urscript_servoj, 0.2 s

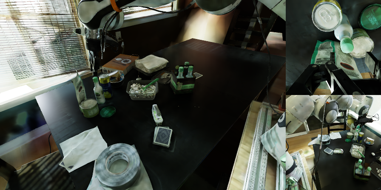R joints 0 59 13 -55 2 120 -60, 807 138 199, 10 22 -97, -91 41 0, 56. Camera 186 498 531, 52 -62 -59, -78 -62 -4
servoj([-0.0069, 1.0227, 0.2183, -0.9616, 0.0375, 2.0962, -1.0390])
rq_move(93)

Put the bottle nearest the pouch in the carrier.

servoj([-0.0006, 1.0813, 0.2163, -0.9245, 0.0332, 2.1199, -1.0435])
rq_move(91)
